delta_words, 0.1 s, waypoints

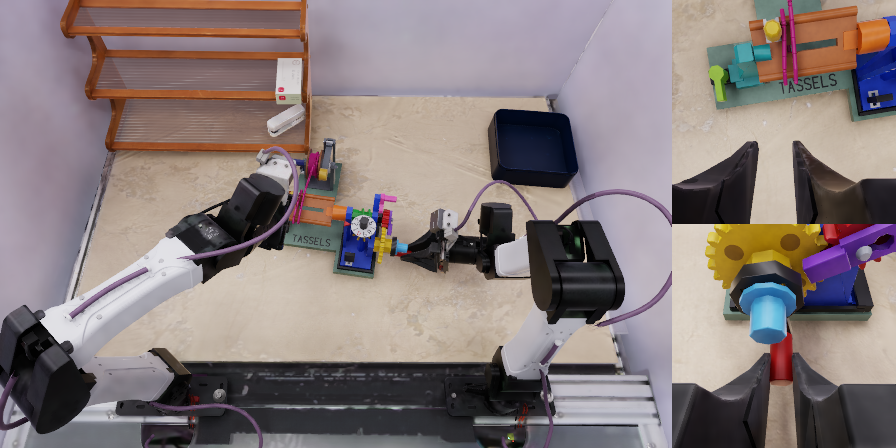R 159 921 440, -96 20 18, 17 -5 98, 15. L -105 791 433, 22 68 70, 95 1 -31, 27. Camera 966, 1 88 48, 100 -1 0

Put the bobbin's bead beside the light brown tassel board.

R left 6 up 4 near 23 tipnear 2 ccw 1 tipleft 2 close 15 L right 0 tipaway 0 open 1
